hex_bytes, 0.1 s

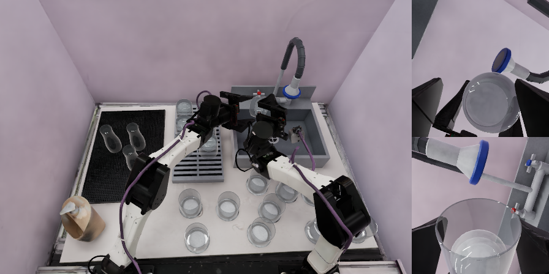R 243 644 577, 64 -5 77, 27 95 -16, 77. L 171 691 610, 79 21 58, -11 -88 46, 85. Camera 934, 1 82 57, 100 -1 0

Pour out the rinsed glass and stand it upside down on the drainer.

8017FB80280080080095C7E080080D800800800008
